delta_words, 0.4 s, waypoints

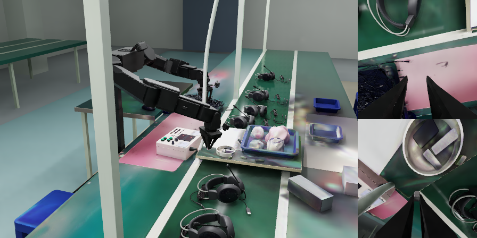R 143 701 1535, -6 100 7, 50 9 -86, 11. L 182 654 2148, 23 96 -13, -50 0 -87, 40. Camera 812, 0 34 94, 100 0 0

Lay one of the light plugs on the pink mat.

R left 119 up 28 near 19 ccw 5 tipright 1 close 11 L right 0 tipaway 0 close 1
